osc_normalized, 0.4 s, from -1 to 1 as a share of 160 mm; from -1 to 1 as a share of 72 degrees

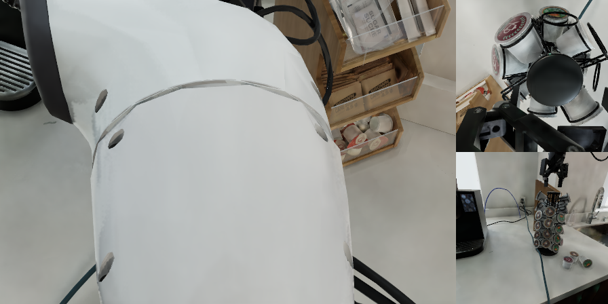R 606 123 360, -2 -1 -100, 4 100 -1, 88. Camera 116 17 898, 57 8 -82, 15 -99 1

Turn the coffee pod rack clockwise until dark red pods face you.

[0.001, 0.000, -0.083, 0.000, 0.000, 0.000, -0.99]
